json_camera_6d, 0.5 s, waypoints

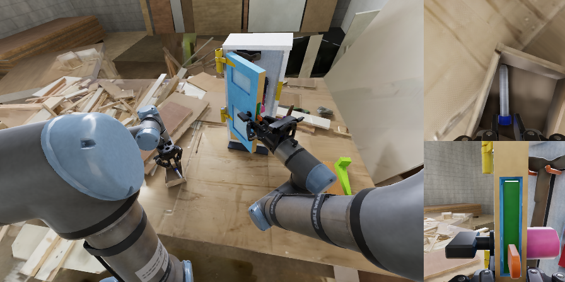R 145 -87 642, -46 -63 63, 88 -41 23, 25. L -181 127 850, 21 78 59, -83 46 -31, 21. Camera 734, -10 -67 -74
{"right": {"position": [0.145, -0.087, 0.642], "rotation": [-0.109, -0.660, -0.743, 0.883, -0.409, 0.233], "gripper": 0.025}, "left": {"position": [-0.181, 0.127, 0.850], "rotation": [0.515, 0.427, -0.743, -0.830, 0.465, -0.309], "gripper": 0.021}}

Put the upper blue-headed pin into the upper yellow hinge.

{"right": {"position": [0.145, -0.087, 0.643], "rotation": [-0.109, -0.660, -0.744, 0.882, -0.409, 0.233], "gripper": 0.000}, "left": {"position": [-0.178, 0.139, 0.860], "rotation": [0.517, 0.425, -0.743, -0.829, 0.466, -0.310], "gripper": 0.021}}
